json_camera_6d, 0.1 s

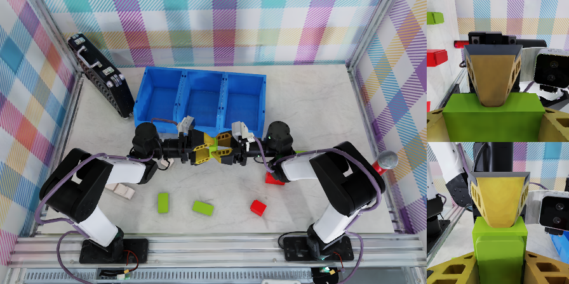R 4 18 865, -100 2 1, -1 -86 50, 31. L -8 17 864, 100 -2 -1, -2 -51 -86, 63. Camera 950, -2 -50 -87
{"right": {"position": [0.004, 0.018, 0.865], "rotation": [-0.014, -0.505, -0.863, -0.010, -0.863, 0.505], "gripper": 0.031}, "left": {"position": [-0.008, 0.017, 0.864], "rotation": [-0.013, -0.861, 0.508, -0.015, -0.508, -0.861], "gripper": 0.063}}

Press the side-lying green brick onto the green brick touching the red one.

{"right": {"position": [0.004, 0.019, 0.865], "rotation": [-0.014, -0.505, -0.863, -0.012, -0.863, 0.505], "gripper": 0.000}, "left": {"position": [-0.008, 0.017, 0.864], "rotation": [-0.013, -0.861, 0.508, -0.015, -0.508, -0.861], "gripper": 0.028}}
